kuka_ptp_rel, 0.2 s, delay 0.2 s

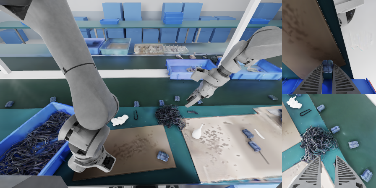R joints 52 -68 -140 -108 59 -39 36, 359 -262 112, 15 31 -94, 90 -44 0, 44. L joints -48 9 144 -151 -115 55 39, 63 256 54, 13 35 -93, -94 34 0, 29. Base. Camera -108 23 596, 75 -1 -67, -1 -100 0

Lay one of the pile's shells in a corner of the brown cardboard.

R: GRIP(45.9)
L: PTP_REL {A1 0.82, A2 -0.07, A3 0.91, A4 0.39, A5 0.35, A6 -0.22, A7 0.35}
L: GRIP(23.9)
